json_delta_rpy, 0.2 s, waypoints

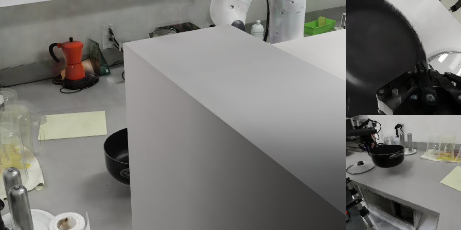R 397 151 144, 0 0 -100, -86 50 0, 4. Camera 570 1456 1025, -11 -87 -48, -99 13 0

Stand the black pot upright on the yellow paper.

{"arm": {"position": {"x": 0.5, "y": 0.5, "z": -2.0}, "rotation": {"roll": 0.2, "pitch": 0.1, "yaw": -0.1}, "grip": 0.00}}
